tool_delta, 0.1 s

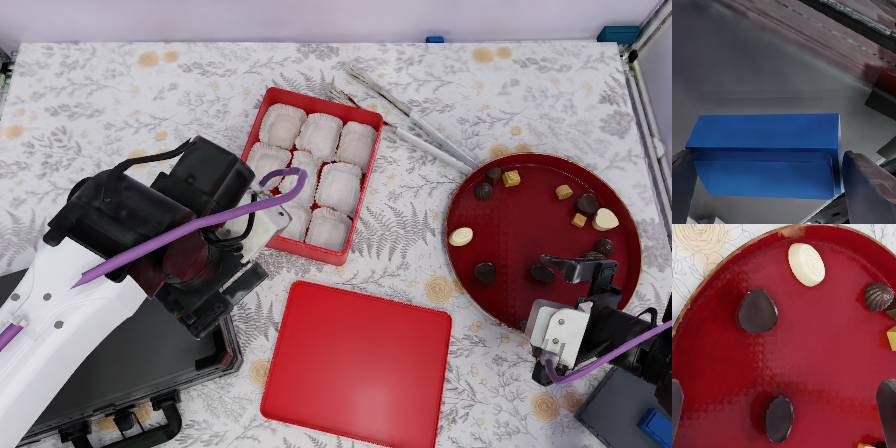R 259 621 133, -64 57 52, 20 -53 83, 88. L -171 586 125, -3 99 11, 69 10 -72, 63. Camera 755, 1 94 34, 100 -1 0

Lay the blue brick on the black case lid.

R500500500 L470497496498498487497
